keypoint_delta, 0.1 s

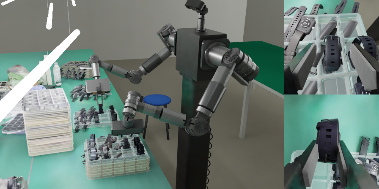R -264 743 1863, 15 84 -52, -98 4 -22, 19. L -79 737 1430, -9 71 70, 99 -2 14, 39. Camera 903, 0 34 94, 100 0 0

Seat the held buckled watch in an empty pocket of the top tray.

R558462398490498492504496495 L500500500495500499504500501
